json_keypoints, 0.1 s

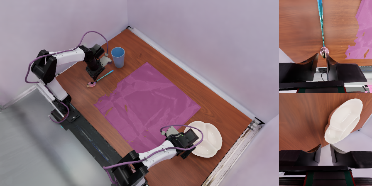R 308 -391 81, 45 -4 -89, 89 -7 45, 32. L 256 335 59, 18 2 -98, -12 -99 -5, 26. Camera -99 -430 1192, 36 36 -86, 71 -71 0
{"right": {"points": [253.4, -386.8, 188.2, 284.4, -389.1, 69.4, 330.9, -393.0, 93.1]}, "left": {"points": [233.9, 332.6, 177.3, 252.9, 312.8, 58.3, 258.5, 358.1, 60.4]}}

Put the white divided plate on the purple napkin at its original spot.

{"right": {"points": [253.4, -386.8, 188.2, 284.1, -389.1, 69.2, 331.2, -393.0, 93.3]}, "left": {"points": [243.6, 336.0, 181.2, 263.6, 310.2, 63.4, 267.2, 356.6, 63.0]}}
